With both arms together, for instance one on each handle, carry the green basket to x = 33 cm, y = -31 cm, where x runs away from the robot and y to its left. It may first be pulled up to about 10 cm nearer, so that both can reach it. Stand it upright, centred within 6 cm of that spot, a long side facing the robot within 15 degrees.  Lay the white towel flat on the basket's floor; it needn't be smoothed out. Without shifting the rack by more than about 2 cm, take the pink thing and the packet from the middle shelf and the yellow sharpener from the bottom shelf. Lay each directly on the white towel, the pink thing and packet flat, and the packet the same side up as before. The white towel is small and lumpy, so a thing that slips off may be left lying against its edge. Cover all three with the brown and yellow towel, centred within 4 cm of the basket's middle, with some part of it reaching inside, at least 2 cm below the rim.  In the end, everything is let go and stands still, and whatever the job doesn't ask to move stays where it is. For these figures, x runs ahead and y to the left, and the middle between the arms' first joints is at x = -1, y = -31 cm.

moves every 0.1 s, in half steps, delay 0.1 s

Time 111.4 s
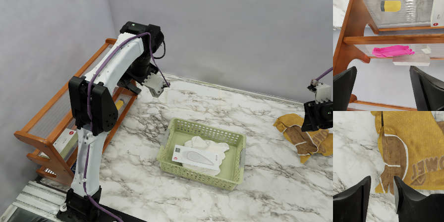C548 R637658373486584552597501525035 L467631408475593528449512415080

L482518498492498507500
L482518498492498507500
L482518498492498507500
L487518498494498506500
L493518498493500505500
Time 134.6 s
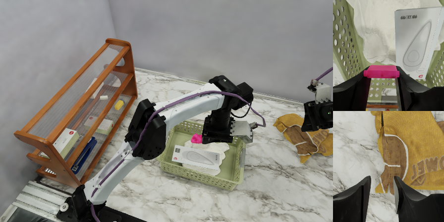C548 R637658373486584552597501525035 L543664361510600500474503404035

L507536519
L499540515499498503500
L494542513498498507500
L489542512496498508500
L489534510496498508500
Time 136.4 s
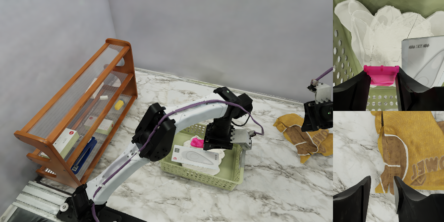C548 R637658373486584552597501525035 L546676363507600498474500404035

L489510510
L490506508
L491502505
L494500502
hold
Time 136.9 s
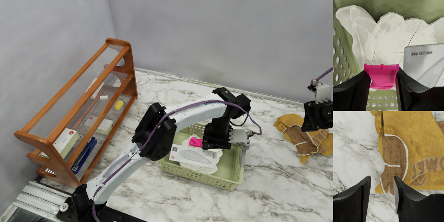C548 R637658373486584552597501525035 L544677364506600498475500403035

L500496500
L502494499
L502494499
L502494499
L502494499
L502494499
L502494499
L502496499
L502496499499500498514
L502496499499500498512
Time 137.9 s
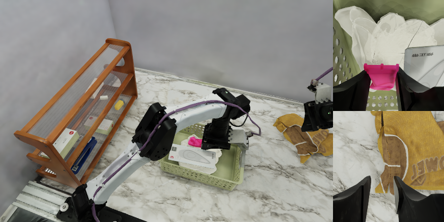C548 R637658373486584552597501525035 L544678364505600499475500403036

L502496499499500498510
L502496499
L502496499
L502496499
L502496499
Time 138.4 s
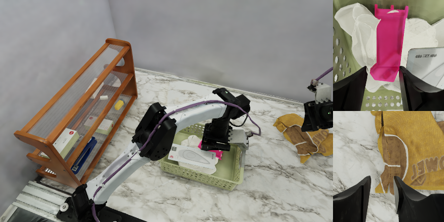C548 R637658373486584552597501525035 L544678364505600499475500403047

L504496499
L504476499
L504456499502500495500
L502442499504500492500
L497440499504500492500
L494434500505500490500
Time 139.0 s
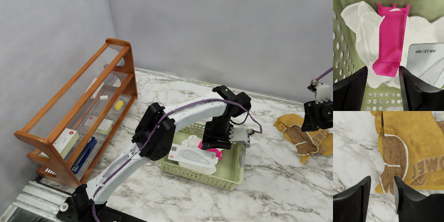C548 R637658373486584552597501525035 L544675364506600499475501403047

L492426503506500487500
L476410517509502488500
L462400530509502490500
L445420549510504499500
L434440559510504505500
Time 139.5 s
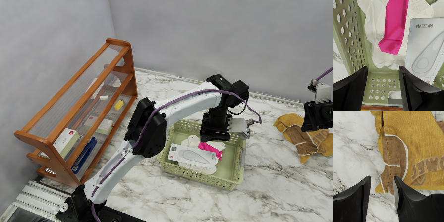C548 R637658373486584552597501525035 L540662368511599503476506403047

L430454567512506509500
L451464547511506507500
L451464547512508509500
L450464551513510508500
L439464562514510510500
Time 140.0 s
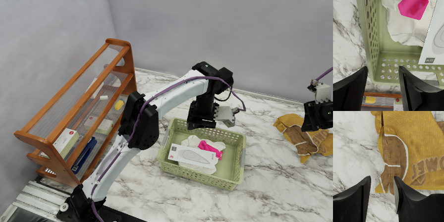C548 R637658373486584552597501525035 L530660378506600506475507403047

L450468551513508508500
L445470553512506511500
L442472552510508511500
L433472557511510513500
L448478544508508512500
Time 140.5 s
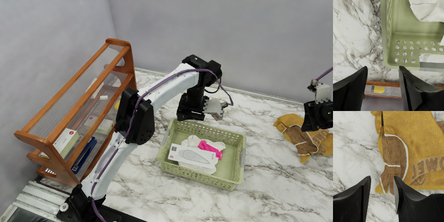C548 R637658373486584552597501525035 L519658388501600510472510405047

L440482546509508514500
L438484547507508514500
L453486535507508513500
L445490536505508513500
L440494540503508516500
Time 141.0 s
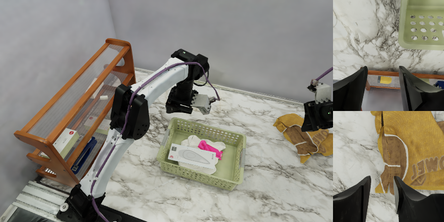C548 R637658373486584552597501525035 L510658396496599512470510405047

L430500542500508519500
L416504544499508522500
L410510546498508524500
L409518542498510524500
L409526538496510525500
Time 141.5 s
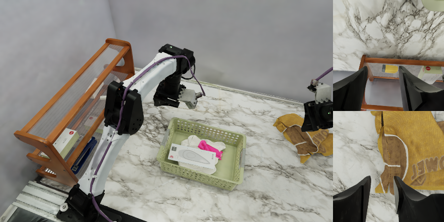C548 R637658373486584552597501525035 L495657406489598514467510406047

L408534532494512525500
L438516528500510517500
L442510529503510516500
L448502527505510513500
L445504524505510513500
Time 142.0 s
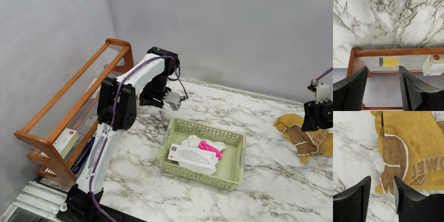C548 R637658373486584552597501525035 L482664410479597510464501407047

L445494524507508513500
L451486524508506510500
L463480521509506507500
L472480518507506508500
L477482512505506507500
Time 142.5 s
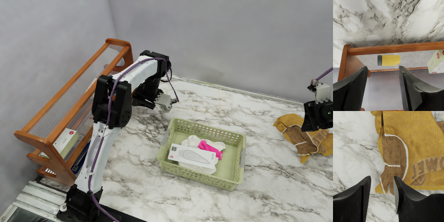C548 R637658373486584552597501525035 L473667413475596510462499407047

L476482510505506507500
L475486509505504507500
L473486507505504509500
L475484509505504509500
L484478508506504506500
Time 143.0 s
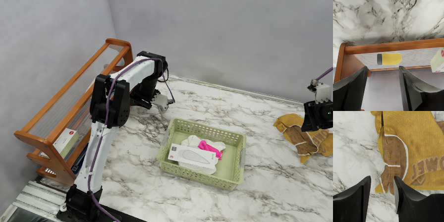C548 R637658373486584552597501525035 L469668414473596510461498408047

L489476506506502504500
L491476503506502504500
L492478501504502505500
L492478501504502505500
L492478501504502505500
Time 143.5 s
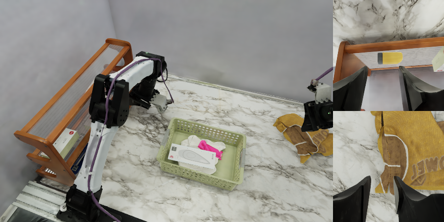C548 R637658373486584552597501525035 L469668415472595511460499408047

L494478500
L496484499
L497494499
hold
L499504498
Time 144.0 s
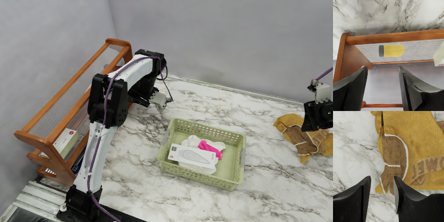C548 R637658373486584552597501525035 L468665416471595514459501409047

L501504497
L501506497
L501504497
L501504497
L501504497
L501504497
L501504497
L501504497
L487516500501500504539
L475528502503500508539
L460538506507500513528
L453532517513500514500
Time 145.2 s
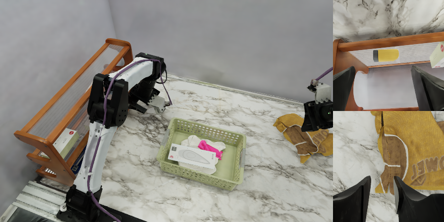C548 R637658373486584552597501525035 L465671413467594509459494409086

L449522529520500514500
L451514536524500513500
L456508539522502509500
L461504539519502506500
L474496535516502503500
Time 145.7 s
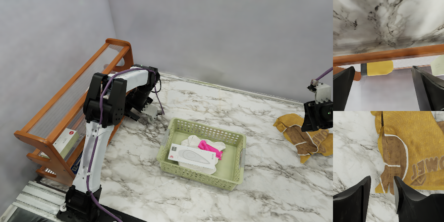C548 R637658373486584552597501525035 L456679414459590513460495409086

L478492533515502499500
L481494530513500500500
L481496524510500499500
L484494520508500499500
L483496519506500500500
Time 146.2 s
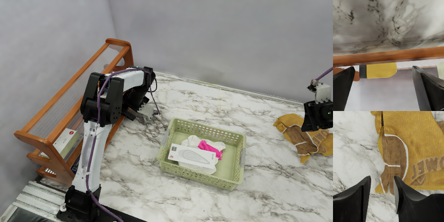C548 R637658373486584552597501525035 L453679417459590515460497409086

L485498518506502500500
L483502519506502500500
L481504519506500500500
L484502516
L490500514
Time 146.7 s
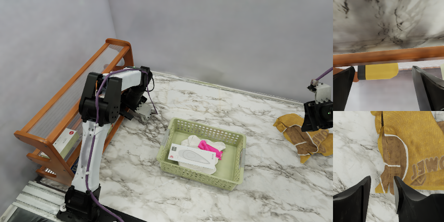C548 R637658373486584552597501525035 L450680418460590516459498409086

L494500513
L496500512
L497500510
L496500508
L496500506
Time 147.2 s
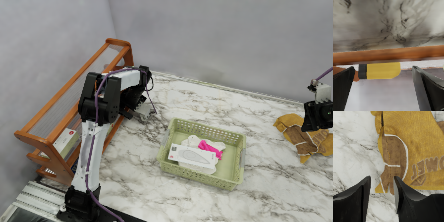C548 R637658373486584552597501525035 L450680419460590517459500409086

L497502503
hold
hold
hold
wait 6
R502518499499498492530 L499502498498500501460
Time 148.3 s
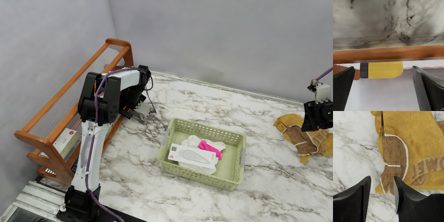C548 R637658373486584552597501525035 L449680420460590519459501409086

R504536501499496485530 L499502498498500501460
R509560501495496474522 L499502498498500501460
R515566505498494465500 L499502498498500501460
R514554516500492464500 L501490497498500501460
R514544521501492468500 L504480499500500500460
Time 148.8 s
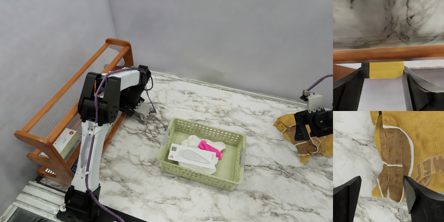C548 R637673370492589545596495527064 L449680420460590519459501409054

R519526523503496473500 L508474497
R517532517502498480500 L511470500
R512546509495500487500 L520468497501500497490
R506554504492500490500 L527466497
R501550504493498492500 L550460491503500490490
